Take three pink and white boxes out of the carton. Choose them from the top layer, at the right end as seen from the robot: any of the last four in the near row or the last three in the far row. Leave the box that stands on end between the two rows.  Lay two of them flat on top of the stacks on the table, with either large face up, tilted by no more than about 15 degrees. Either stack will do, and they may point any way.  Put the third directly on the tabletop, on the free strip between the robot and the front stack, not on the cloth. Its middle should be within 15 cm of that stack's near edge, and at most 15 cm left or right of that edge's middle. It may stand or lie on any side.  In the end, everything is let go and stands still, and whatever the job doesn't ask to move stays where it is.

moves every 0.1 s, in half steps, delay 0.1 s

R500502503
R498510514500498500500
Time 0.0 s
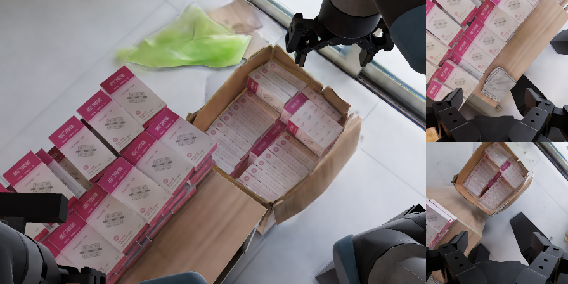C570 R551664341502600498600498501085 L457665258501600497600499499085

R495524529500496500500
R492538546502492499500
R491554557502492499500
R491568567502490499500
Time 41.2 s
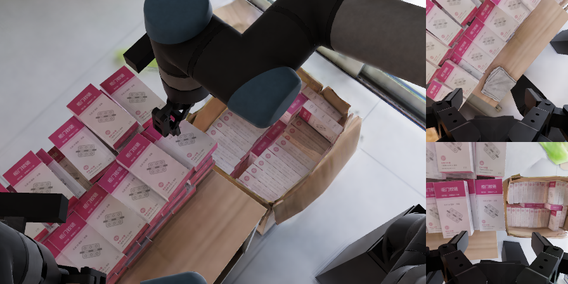C570 R501687334503600502568496573085 L457665258501600497600499499085

R537462535504506499500
R516482515
R501496502
R501496502
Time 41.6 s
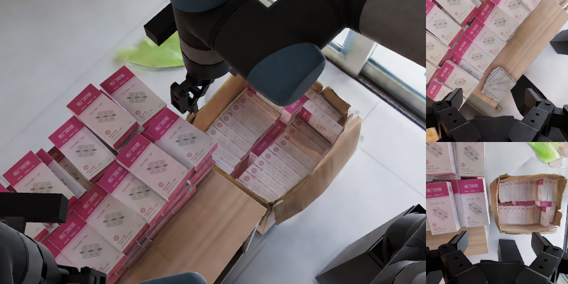C570 R506683338504600504570494572085 L457665258501600497600499499085

R501496502
R501496502
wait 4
R499504506
R498518517
R497538535
R497560552
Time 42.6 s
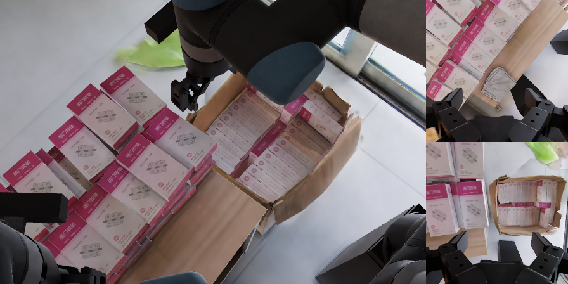C570 R506685341503600505570494571085 L457665258501600497600499499085

R499582568
R505602579502500499500
R515620589503500498500
R526634593
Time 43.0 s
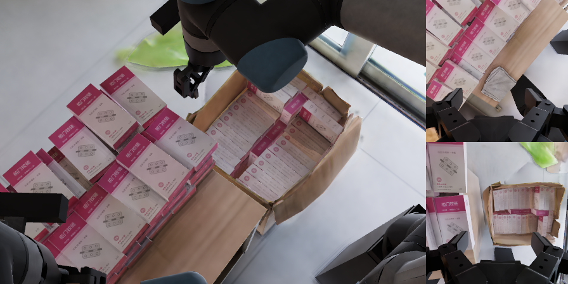C570 R506701355503600506570493571085 L457665258501600497600499499085

R536646593503500498500
R548656589
R563664583505500496500
R577666575
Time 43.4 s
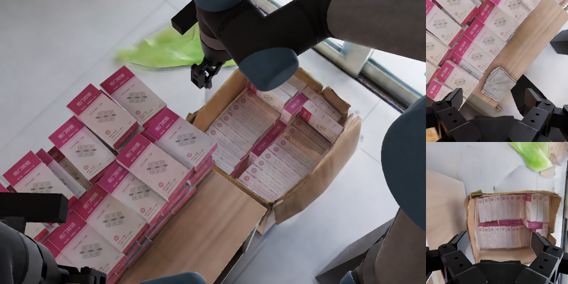C570 R514728373504600509570491571085 L457665258501600497600499499085

R587666562504500495500
R595662546
R603658530502500493500
R608648514
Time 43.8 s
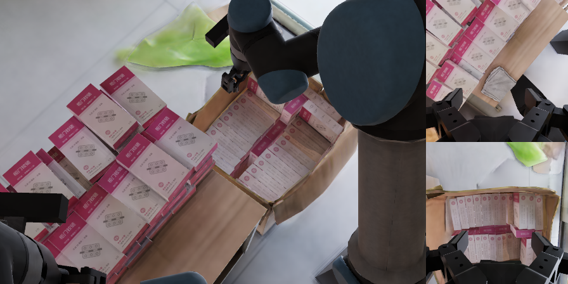C570 R531757384507599512569487571085 L457665258501600497600499499085

R607638499502500493500
R606624485
R601612474501500494500
R595598466501500494500
